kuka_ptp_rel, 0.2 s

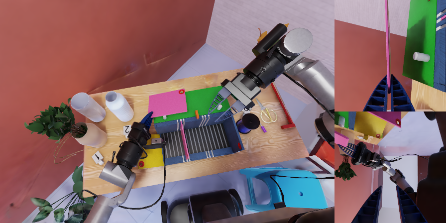R joints -67 -45 34 -68 -129 96 7, 354 -25 388, -41 78 -47, -87 -49 -5, 29. L joints -1 57 -24 -105 -157 10 -37, 463 198 235, 83 -55 -13, -26 -16 -95, 5. Camera 199 138 895, 37 -2 -93, -19 -98 -5

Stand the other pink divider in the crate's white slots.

R: GRIP(30.3)
L: PTP_REL {A1 2.09, A2 2.47, A3 -3.05, A4 0.20, A5 0.89, A6 10.32, A7 -9.83}
L: GRIP(0.0)
